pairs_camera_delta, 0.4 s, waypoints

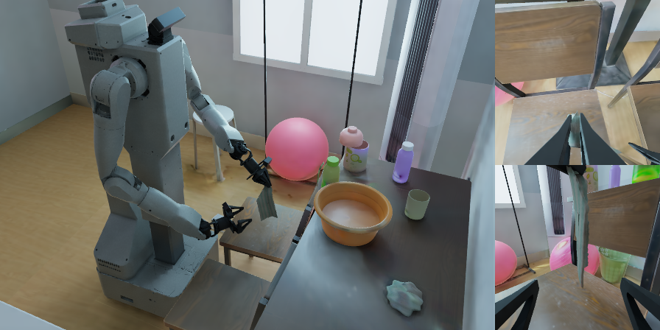R -9 232 2035, 90 -32 31, 44 54 -72, 89. L 98 90 1997, 67 74 5, -49 49 -72, 9. Base. Camera 1530, 0 -83 -56

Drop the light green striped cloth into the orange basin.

R: position x=+67 y=-26 z=+18 rotation rx=+0.2 ry=+0.5 rz=+0.0 | L: position x=+0 y=+0 z=+0 grip=-6
